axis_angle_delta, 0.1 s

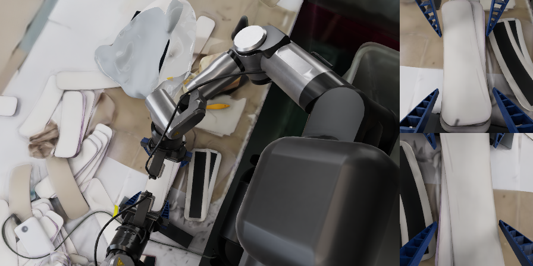R 341 -52 63, -3 34 -94, 100 9 0, 101. L 328 83 68, 6 -68 -73, -100 -8 0, 89. Camera 199 1 1037, 8 -18 -98, -92 -39 0

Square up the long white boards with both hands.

right position: 0.0 0.0 0.0; gripper: 9.7
left position: 0.0 0.0 0.0; rotation: 0.68 -0.41 -0.61 0.1; gripper: 8.6
